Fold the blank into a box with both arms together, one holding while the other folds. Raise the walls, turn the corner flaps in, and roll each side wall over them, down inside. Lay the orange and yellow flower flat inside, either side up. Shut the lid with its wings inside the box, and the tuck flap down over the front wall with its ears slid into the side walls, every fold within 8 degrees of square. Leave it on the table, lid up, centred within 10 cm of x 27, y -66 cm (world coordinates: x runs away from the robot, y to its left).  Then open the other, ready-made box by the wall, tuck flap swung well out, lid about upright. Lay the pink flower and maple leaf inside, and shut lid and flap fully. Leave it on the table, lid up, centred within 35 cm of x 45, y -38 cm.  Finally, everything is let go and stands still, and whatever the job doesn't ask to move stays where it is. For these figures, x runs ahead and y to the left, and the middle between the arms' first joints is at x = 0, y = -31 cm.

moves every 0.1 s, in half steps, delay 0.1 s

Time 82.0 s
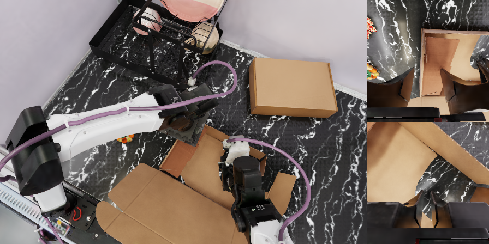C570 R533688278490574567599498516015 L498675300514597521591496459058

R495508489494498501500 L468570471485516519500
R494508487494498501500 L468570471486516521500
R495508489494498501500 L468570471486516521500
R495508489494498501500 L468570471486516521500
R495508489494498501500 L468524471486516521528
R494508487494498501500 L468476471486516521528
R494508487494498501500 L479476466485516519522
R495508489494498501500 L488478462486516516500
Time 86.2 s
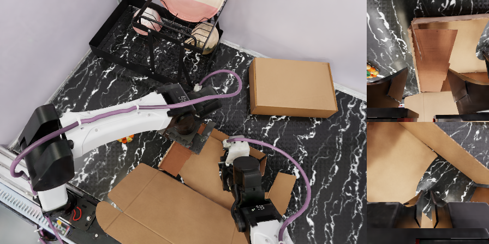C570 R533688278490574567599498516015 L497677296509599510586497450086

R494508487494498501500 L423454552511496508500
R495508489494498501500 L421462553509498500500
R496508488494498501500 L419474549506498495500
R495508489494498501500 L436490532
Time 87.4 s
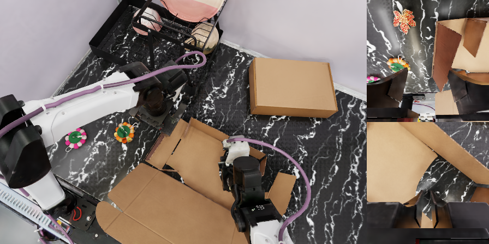C570 R533688278490574567599498516015 L477675308505599512587501451086

R494508487494498501500 L481502516504498496500
R494508487494498501500 L480504514504498496500
R496508488494498501500 L483500511504498496500
R495508489494498501500 L487496509504498496500
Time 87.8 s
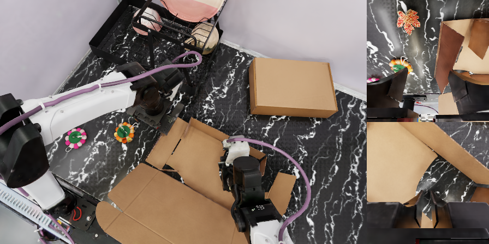C570 R533688278490574567599498516015 L475677310505599512587501451086

R494508487494498501500 L492492506504498494500
R494508487494498501500 L494492505504498494500
R494508487494498501500 L494492505504498496500
R495508489494498501500 L493492504
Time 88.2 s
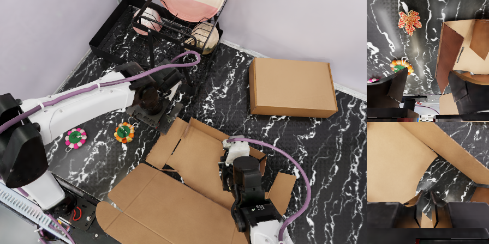C570 R533688278490574567599498516015 L474677310506599512587501451086

R494508487494498501500 L493492504
R494508487494498501500 L496496504
R495508489494498501500 L497500504
R495508489494498501500
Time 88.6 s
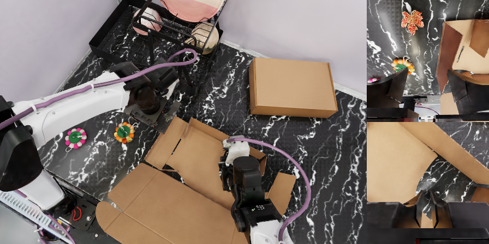C570 R533688278490574567599498516015 L474675310508599514587500451086

R495508489494498501500
R494508487494498501500
R494508487494498501500
R494508487494498501500 L504466498498500501471
R496508488494498501500 L507430496498500501470
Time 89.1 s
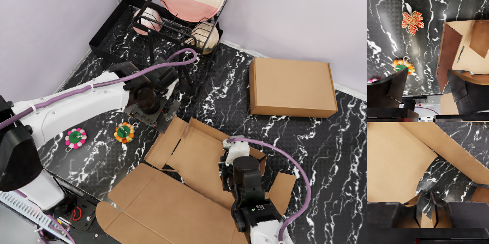C570 R533688278490574567599498516015 L474675311508599514587500451082

R494508487494498501500 L517432467498500501478
R494508487494498501500 L529446441
R495508489494498501500 L522476424
R496508487494498501500 L524488410
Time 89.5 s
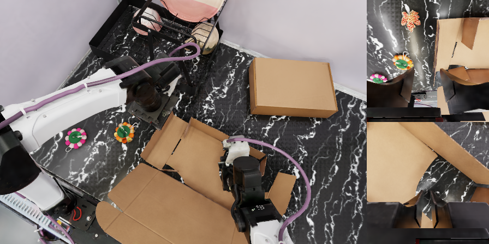C570 R533688278490574567599498516015 L476668308509598515586499450057

R495508489494498501500 L521498411497492504500
R494508487494498501500 L514500421498490505500
R495508489494498501500 L517502418500490504500
R495508489494498501500 L518504424501488502500
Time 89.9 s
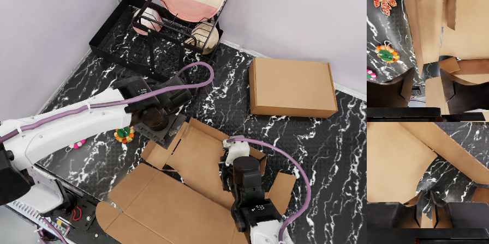C570 R533688278490574567599498516015 L481668295509599513585499448057

R495508489494498501500 L517506427501488502500
R494508487494498501500 L512504452501488502500
R494508487494498501500 L514506466503488501500
R495508489494498501500 L511510472503488501500
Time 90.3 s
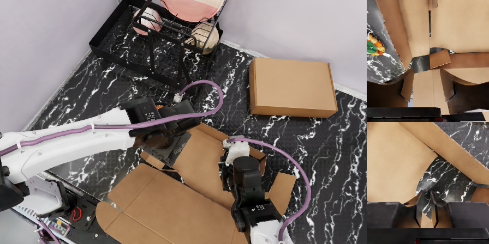C570 R533688278490574567599498516015 L483669284508599512585500448057

R496508487494498501500 L511512472503490501500
R495508489494498501500 L512514470503492501500
R494508487494498501500 L513510476503492501500
R494508487494498501500 L511510481504492500500
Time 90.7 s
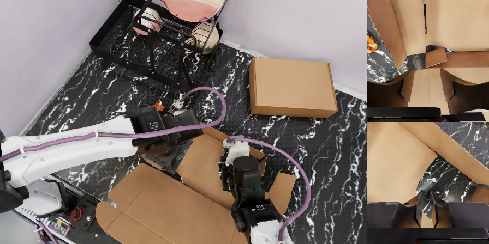C570 R533688278490574567599498516015 L485670280507599512586500450057

R494508487494498501500 L508508485504492500500
R496508487494498501500 L507510483503494501500
R494508487494498501500 L507510483503494501500
R495508489494498501500 L507508487503494501500
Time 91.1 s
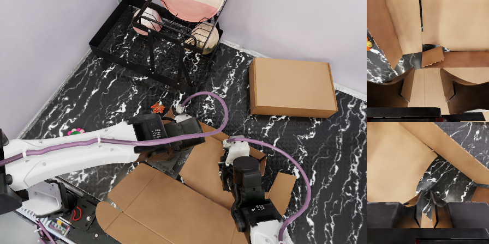C570 R533688278490574567599498516015 L486672277508599513587500450057

R494508487494498501500 L504506491503494501500
R496508488494498501500 L503504496504494503500
R495508489494498501500 L501504497504494503500
R494508487494498501500 L501504497
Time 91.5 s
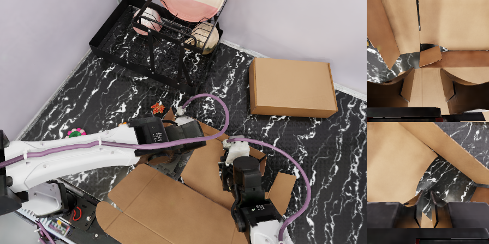C570 R533688278490574567599498516015 L486672277508599513587499451057

R494508487494498501500 L501504497
R495508489494498501500 L499504498
R495508489494498501500
R495508489494498501500 L498504501
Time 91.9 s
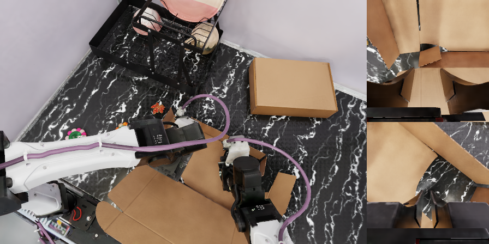C570 R533688278490574567599498516015 L487672276508599515588500452057

R495508489494498501500 L497504499
R494508487494498501500
R494508487494498501500 L499504498
R494508487494498501500
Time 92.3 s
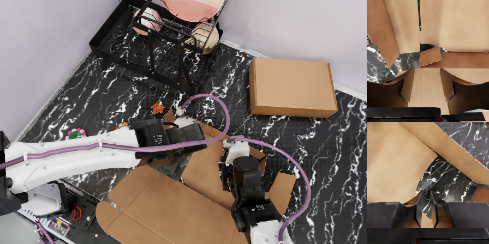C570 R533688278490574567599498516015 L487672276507599515588501453057

R496508488494498501500
R496508488494498501500
R495508489494498501500
R494508487494498501500
R494508487494498501500
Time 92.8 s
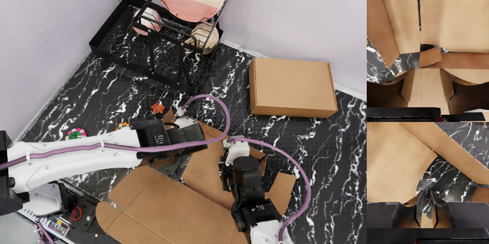C570 R533688278490574567599498516015 L487673276507599515588501453057

R495508489494498501500 L499506498
R496508488494498501500 L501512497
R495508489494498501500 L502524499
R496508487494498501500 L504534503
R494508487494498501500 L505540506
R495508489494498501500 L508540507
R495508489494498501500 L506530508
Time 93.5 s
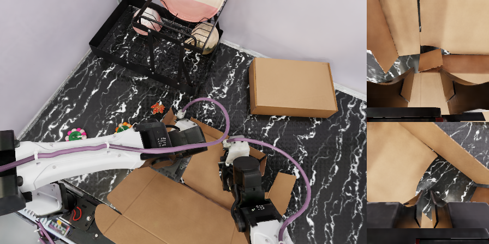C570 R533688278490574567599498516015 L486677276505599515588502453057

R496508488494498501500 L508518507
R495508489494498501500 L508506516
R494508487494498501500 L509502527
R495508489494498501500 L506502535
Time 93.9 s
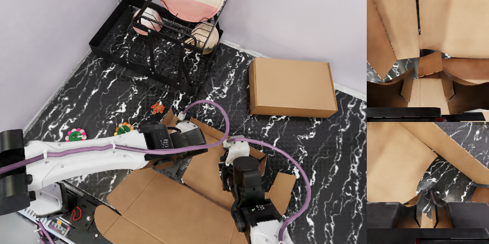C570 R533688278490574567599498516015 L486680276505599515588503453057

R496508488494498501500 L504498540
R496508488494498501500 L507494537501502493500
R495508489494498501500 L513492527500504491500
R496508488494498501500 L513492522500504491500
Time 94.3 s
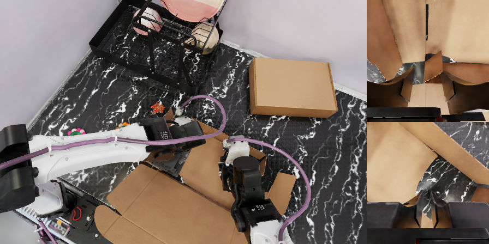C570 R533688278490574567599498516015 L485681281503599514589504454057

R496508487494498501500 L511492521500504491500
R494508487494498501500 L507494523500504491500
R494508487494498501500 L504494525500504491500
R496508488494498501500 L505494520498504492500
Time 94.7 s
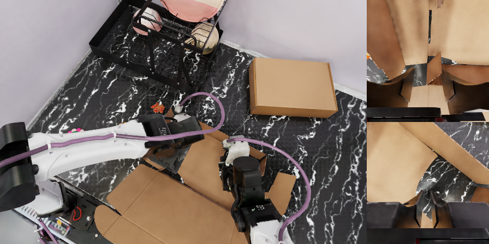C570 R533688278490574567599498516015 L484681283503599515589504454057

R496508488494498501500 L506494513498504492500
R496508487494498501500 L508494507499504494500
R496508487494498501500 L509494504499504494500
R495508489494498501500 L509494504499504494500
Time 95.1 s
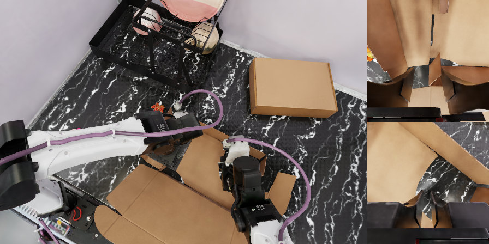C570 R533688278490574567599498516015 L484681284504599515589504454057

R496508488494498501500 L509494504499504494500
R496508487494498501500 L507494505499502494500
R494508487494498501500 L507494505
R494508487494498501500 L504494504
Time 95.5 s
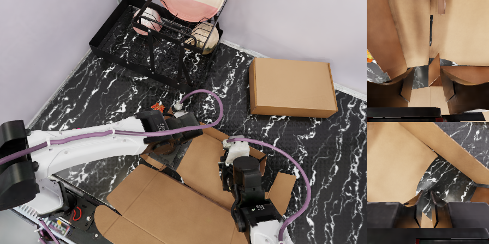C570 R533688278490574567599498516015 L484681285505599514588502453057

R496508488494498501500 L504496503
R496508488494498501500 L503496501
R496508487494498501500 L503496501
R495508489494498501500 L500496500
